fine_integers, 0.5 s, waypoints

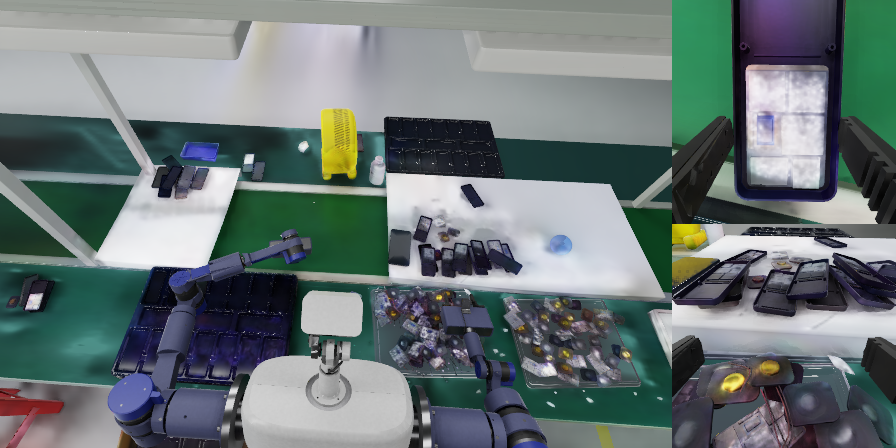R 451 -426 108, 94 1 -35, 1 -100 2, 82. L 608 193 62, 28 10 -96, 22 -98 -4, 51. Camera -83 -14 1308, 56 3 -83, 6 -100 1
45140,-42636,10768,25748,312,17864,8200,60751,19261,6161,-30215,-3209,-4455,5149

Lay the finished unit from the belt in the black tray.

45053,-42395,10894,25740,319,17869,8200,56532,23040,8112,-30540,4649,-3972,1063
